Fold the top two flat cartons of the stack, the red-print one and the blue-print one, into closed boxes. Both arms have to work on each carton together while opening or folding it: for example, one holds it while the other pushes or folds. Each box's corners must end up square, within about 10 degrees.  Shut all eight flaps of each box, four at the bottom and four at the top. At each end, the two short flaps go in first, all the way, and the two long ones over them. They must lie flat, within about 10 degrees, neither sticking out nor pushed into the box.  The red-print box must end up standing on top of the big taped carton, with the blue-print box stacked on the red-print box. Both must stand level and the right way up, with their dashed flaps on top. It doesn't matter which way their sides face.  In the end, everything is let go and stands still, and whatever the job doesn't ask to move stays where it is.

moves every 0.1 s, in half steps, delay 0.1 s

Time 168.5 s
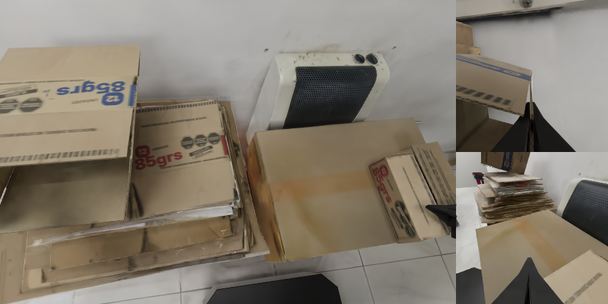C567 R645647281408520534534500594000e721585218 L423587283458529586493404529002e473603180

L493394570
L526416544505512505499
L560448522503522504499
L580482509501526504499
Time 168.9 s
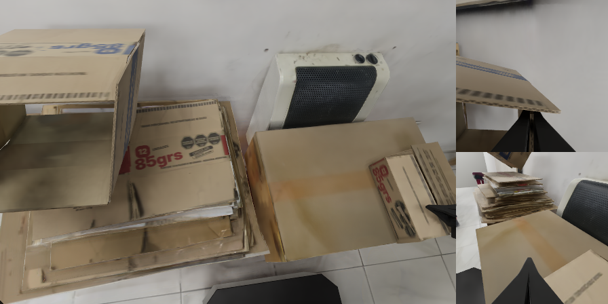C567 R645647281408520534534500594000e721585218 L423574294462529588494404529002e469594192

L591480512503530506499
L595476511503530506499
L591474510503530506499e506510501
L592472508505530507499e508512503
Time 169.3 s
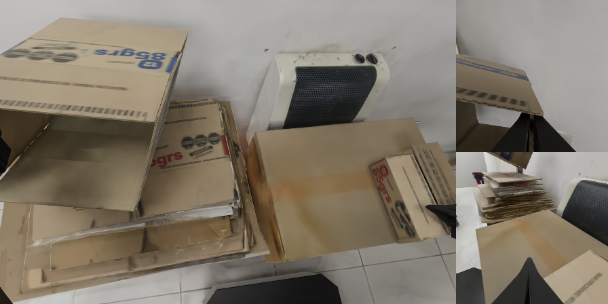C567 R645647281408520534534500594000e721585218 L437574296478531593498405531002e469594191

L592474508505528507499
L601480512505532505499
L600484509503532504499
L600486509502532502499
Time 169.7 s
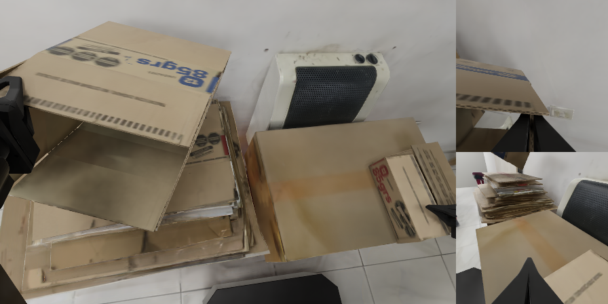C567 R645647281408520534534500594000e721585218 L450571297493530595505405530002e469594191

L596484509503530504499e510510515
L596478507505530505499e511512520
L602474510508530503499
L602466510508532503499
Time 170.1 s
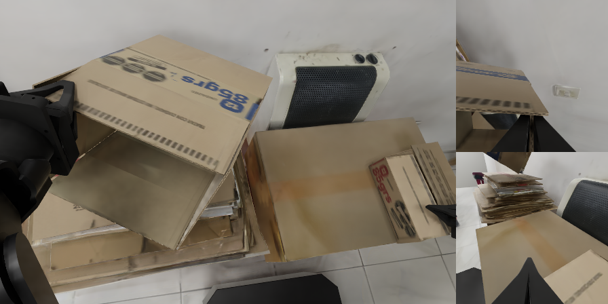C567 R645647281408520534534500594000e721585218 L464573298509533594510406532002e470595192

L597466511507530505499
L599470513505530507499
L601472512505530507499
L603472512505532505499e511500538
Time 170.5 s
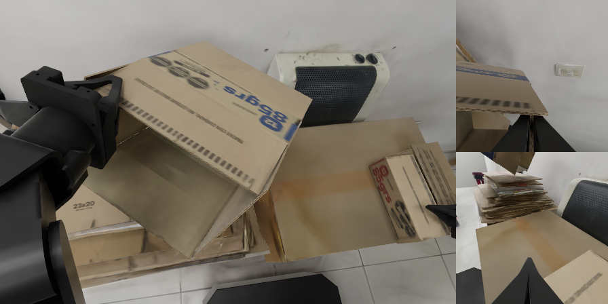C567 R645647281408520534534500594000e721585218 L478572301523534591516406531002e470594196

L604472510505532505499e514500542
L599472513505528505499
L600474509505530507499
L598472509505530507499
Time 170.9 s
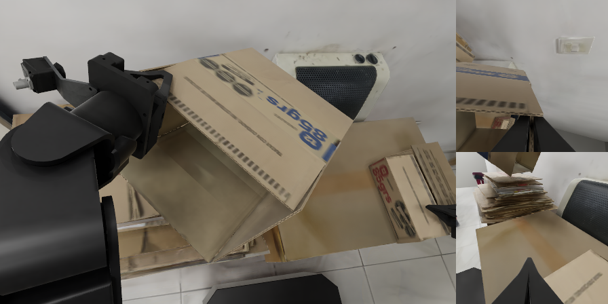C567 R645647281408520534534500594000e721585218 L493571304538537585523407530002e471593202

L598476507505530507499
L600474507505530505499
L600474507505532505499
L598474507505532505499
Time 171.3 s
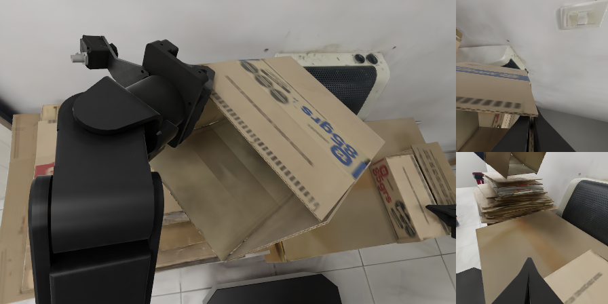C567 R645647281408520534534500594000e721585218 L508570306550540577530409528002e472590208

L596478507503530504499
L594482507501528504499
L592482508501528504499
L592482508502528502499
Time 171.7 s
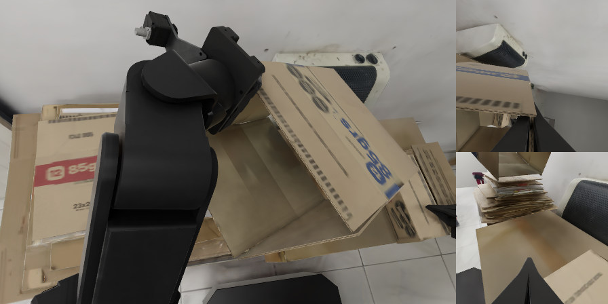C567 R645647281408520534534500594000e721585218 L524569308561542567537410523002e475586216

L585482510502528502499
L580484507502526502499
L558484506504518503499
L549490498506514503499
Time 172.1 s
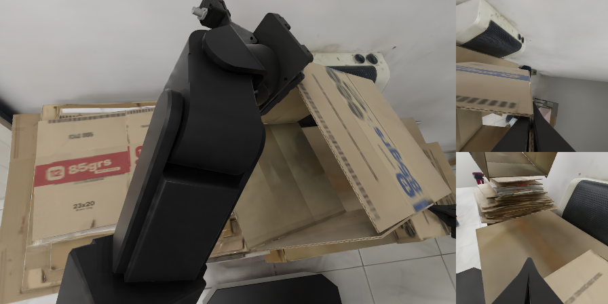C567 R645647281408520534534500594000e721585218 L537568310570545556542411519002e478583224

L543496496504512503499
L547498492504512501499
L543494494506512501499
L537492493506510501499
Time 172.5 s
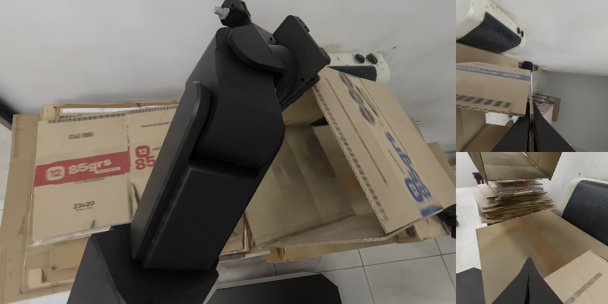C567 R645647281408520534534500594000e721585218 L542570311572546552544412517002e480583227

L533494492504508501499
L533490492504508501499
L535492493506510501499
L533490492506510501499
